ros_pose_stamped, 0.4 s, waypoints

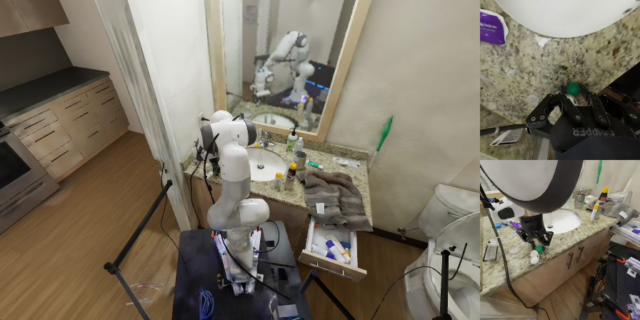R 518 98 14, 0 0 -100, -95 -31 0, 46. Camera -487 50 1028, 73 -8 -67, -11 -99 0
pose: {position: {x: 0.5181, y: 0.0982, z: 0.0137}, orientation: {x: 0.808, y: -0.589, z: 0.000, w: 0.001}}
gripper: {position: 0.0459}

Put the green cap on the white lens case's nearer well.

pose: {position: {x: 0.5152, y: 0.0996, z: 0.0148}, orientation: {x: 0.808, y: -0.589, z: -0.002, w: 0.001}}
gripper: {position: 0.0464}
